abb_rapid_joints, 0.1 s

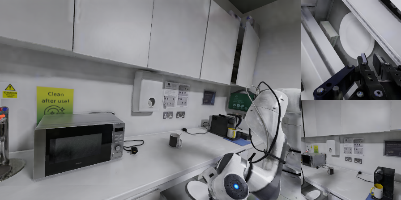R joints 66 13 12 -137 -43 112 68, 206 336 -32, 50 -52 -69, -45 53 -72, 19. Camera -132 960 489, 86 -50 -9, -49 -87 10
MoveAbsJ [66.2,13.1,12.4,-136.7,-43.1,111.8,68.0], vmax, fine, tool0;
g_MoveTo 18.5;

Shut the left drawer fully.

MoveAbsJ [71.1,15.2,16.0,-134.2,-40.5,105.3,69.6], vmax, fine, tool0;
g_MoveTo 19.5;
